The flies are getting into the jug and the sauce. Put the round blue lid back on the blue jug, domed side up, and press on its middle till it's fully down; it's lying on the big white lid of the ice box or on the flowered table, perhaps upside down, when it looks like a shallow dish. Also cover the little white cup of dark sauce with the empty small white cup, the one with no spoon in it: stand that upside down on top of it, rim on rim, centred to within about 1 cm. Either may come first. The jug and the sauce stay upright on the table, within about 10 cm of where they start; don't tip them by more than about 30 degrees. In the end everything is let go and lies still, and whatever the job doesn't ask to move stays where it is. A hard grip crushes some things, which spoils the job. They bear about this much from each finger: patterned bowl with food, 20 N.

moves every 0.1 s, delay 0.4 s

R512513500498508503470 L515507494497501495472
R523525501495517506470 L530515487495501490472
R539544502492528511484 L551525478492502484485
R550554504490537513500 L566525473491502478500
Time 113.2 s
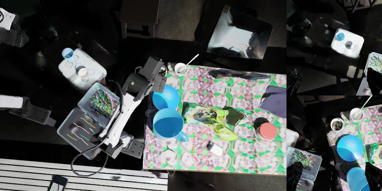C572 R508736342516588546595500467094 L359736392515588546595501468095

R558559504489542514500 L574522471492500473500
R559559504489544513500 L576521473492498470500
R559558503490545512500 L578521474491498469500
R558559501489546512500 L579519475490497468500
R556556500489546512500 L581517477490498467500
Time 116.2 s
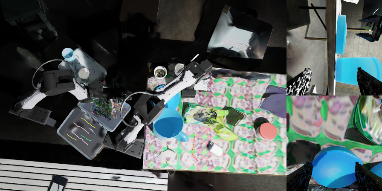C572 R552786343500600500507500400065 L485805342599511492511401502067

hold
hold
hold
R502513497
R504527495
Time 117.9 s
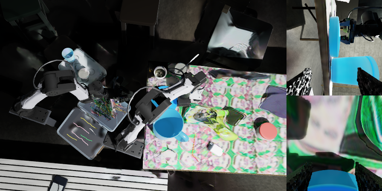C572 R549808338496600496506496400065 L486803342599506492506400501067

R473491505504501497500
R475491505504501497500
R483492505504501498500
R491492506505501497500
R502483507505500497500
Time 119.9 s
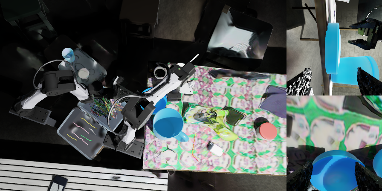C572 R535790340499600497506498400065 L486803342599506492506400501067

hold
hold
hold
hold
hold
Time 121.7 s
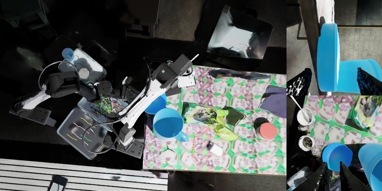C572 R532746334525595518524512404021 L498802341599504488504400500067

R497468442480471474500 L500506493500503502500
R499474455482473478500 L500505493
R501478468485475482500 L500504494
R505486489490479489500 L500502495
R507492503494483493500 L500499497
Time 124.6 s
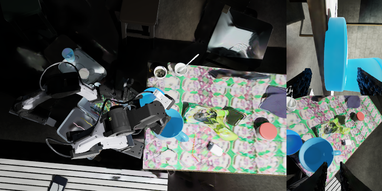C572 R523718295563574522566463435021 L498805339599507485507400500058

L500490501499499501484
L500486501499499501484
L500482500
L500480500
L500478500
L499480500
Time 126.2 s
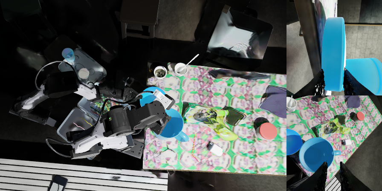C572 R523718295563574522566463435021 L499800339599508485508400500027

L500502500
hold
hold
hold
L498487505
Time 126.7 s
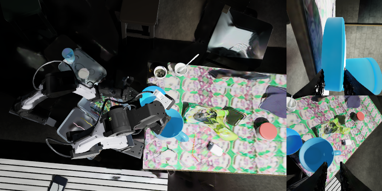C572 R523718295563574522566463435021 L498798339599507485507400501027

L496474511
L495452516501501501490
L496434518501502500490
L497426516502503503490
L497430511502505506490
L499438505502507510490
L501440502502508511490
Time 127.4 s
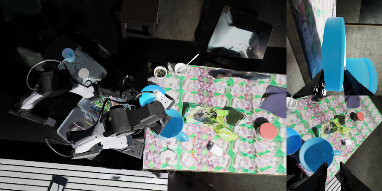C572 R523718295563574522566463435021 L498791339599509485509400501027

L502442497502507512490
L502443492503507513490
L506453475503507513490
L510463459502507513490
L511483449502507511490
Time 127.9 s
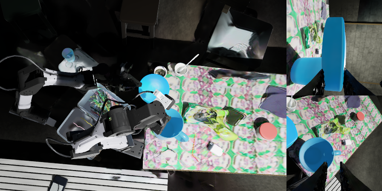C572 R523718295563574522566463435021 L498760342598513482513401500027

L512498448502505510490
L513508458502502508490
L516509468502499506490
L518509474502498504490
L520512478501498504490
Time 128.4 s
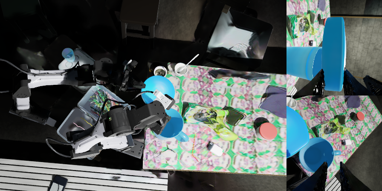C572 R523718295563574522566463435021 L502740329594522474522403497027

L519516482501498505490
L517516489500498504490
L515514492500498503490
L514512494
L514510493
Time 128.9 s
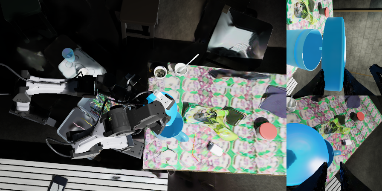C572 R523718295563574522566463435021 L504739313592527472526404494027

L514510493
L513511493501500502490
L514511493
L513511493
L513511495
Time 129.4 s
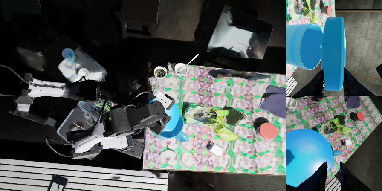C572 R523718295563574522566463435021 L506740308592529473528404494027

L511512497
L511511500
L511511501
L511511501
L511511501
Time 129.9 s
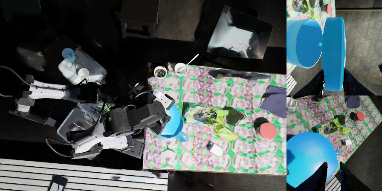C572 R523718295563574522566463435021 L507740305592529473529404494027

L508511501
L504507501
L502501501
L501496501
L501495501
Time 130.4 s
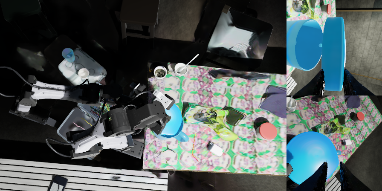C572 R523718295563574522566463435021 L509742305592530473529405494027

L500498501
hold
hold
hold
L507500500496500499490
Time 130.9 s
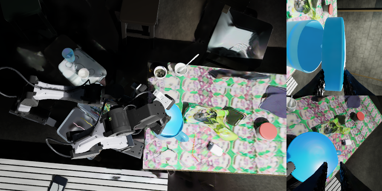C572 R523718295563574522566463435021 L510743305591531473530405494027

L515499500493499498490
L522499499490499496490
L524500498489499496490
L519502498489500495490
L513501497490500494490
L507500497493501493490
L503500497495502494490
L501507497497502496490
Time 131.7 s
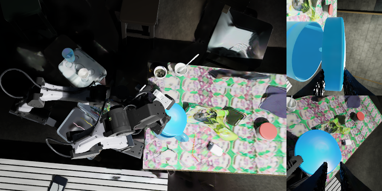C572 R523718295563574522566463435021 L516746305592529473530405501027

L500512496497502498490
L500513496498502498490
L499512497498502498490
L499513497498502498490
L499512497498502499490
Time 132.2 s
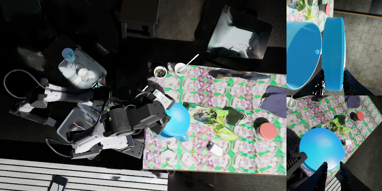C572 R523718295563574522566463435021 L518746304593524473526404507027

L499508497499502498490
L499505497499502498490
L499506498
L499506497
L499506498
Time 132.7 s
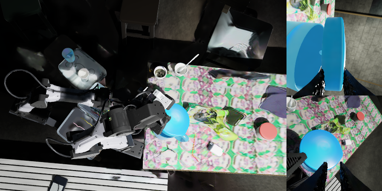C572 R523718295563574522566463435021 L518750304593523473526404508027

L499505497
L499501497
L500499498
hold
hold
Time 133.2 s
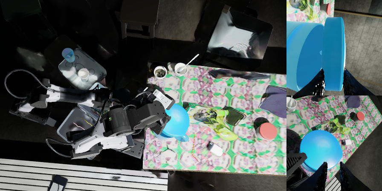C572 R523718295563574522566463435021 L518751304593523473526404508027

hold
hold
hold
L499505502
L498508503500500502490
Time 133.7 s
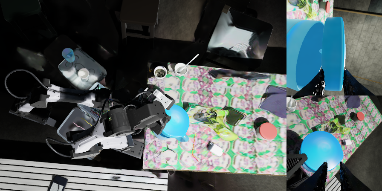C572 R523718295563574522566463435021 L518751303593521471524403508027

L498511503500500503490
L499510503
L499509503500499503490
L499511503500499503490
L498509502
L496508502500500503490
L494505501
L492503500
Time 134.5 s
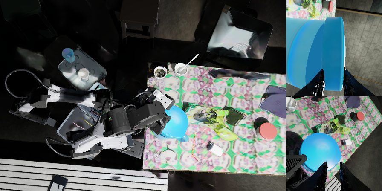C572 R523718295563574522566463435021 L517754303593523471527404508026

L491502499500500503490
L489500499501500504490
L489499499501500505490
L489499500501500505490
L490499500501500505490
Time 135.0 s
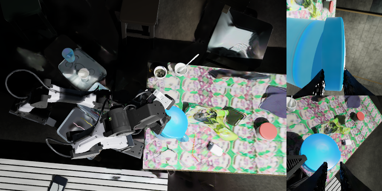C572 R523718295563574522566463435021 L517755303593522470526404509026

L490499500501500505490
L490499500501500506490
L490499500501500506490
L491500500501500505490
L493498500501500504490
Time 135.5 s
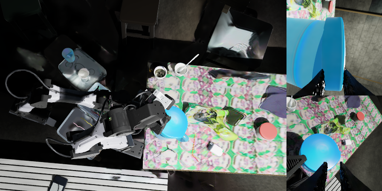C572 R523718295563574522566463435021 L517756303593521470525404509026

L496498501
L499495501
L500497501
L500497500
L500497500
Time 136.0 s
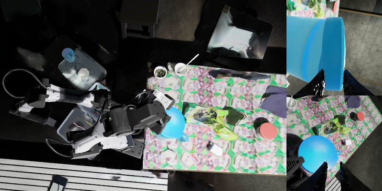C572 R523718295563574522566463435021 L515756303592526471530405509026

L500497500
L501497501
L501497501
L501497500
L501497500
L501498500
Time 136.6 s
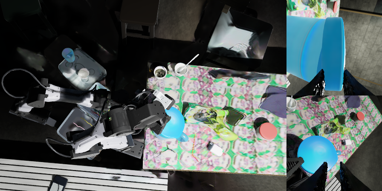C572 R523718295563574522566463435021 L514756303592527471530405508026

L501498500
L501498500
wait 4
L501496500500500499519
L501495500500500499519
L501493500500500499515
L500495501
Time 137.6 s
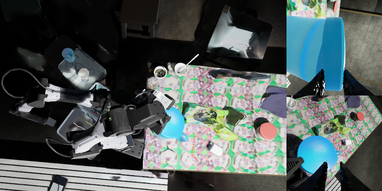C572 R523718295563574522566463435021 L514756303592527471531405508026

L496494502
L493494502
L488494503
L483496503
R502514501497499506500 L481500505
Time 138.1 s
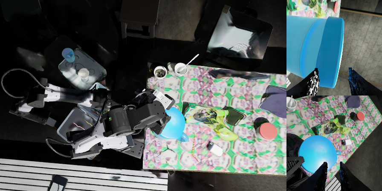C572 R523718295563574522566463435021 L514755303591528471532405508044

R505529503495498512500 L480502507
R508542505492498518500 L478503509
R510548506491497521500 L477501511500500496500
R508536504492498516500 L483497509500500494500
R506532501493498513500 L485494508500501493500
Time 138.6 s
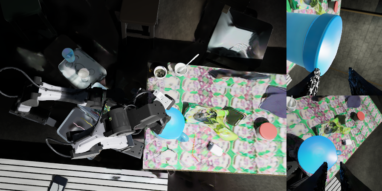C572 R523719295562575522567464435021 L508753304591529471533406508044

R504528501493498511500 L487495506500501493500
R503526500494498510500 L486498506500501494500
R504523501494498510500 L489498506500501495500
R504521500495498509500 L492498505500501494500
R503517500495498507500 L494498505500501494500
